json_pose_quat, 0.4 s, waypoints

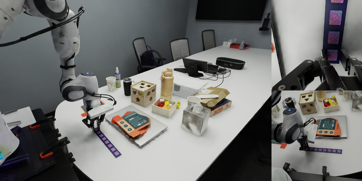R 414 73 16, 0 0 -100, -100 -1 0, 30. Camera 123 -661 629, 57 69 -44, 77 -64 -2
{"arm": {"position": [0.414, 0.073, 0.016], "rotation": [0.001, -0.710, 0.705, 0.003], "gripper": 0.030}}

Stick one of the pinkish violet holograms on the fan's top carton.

{"arm": {"position": [0.414, 0.073, 0.014], "rotation": [0.000, -0.708, 0.706, 0.002]}}
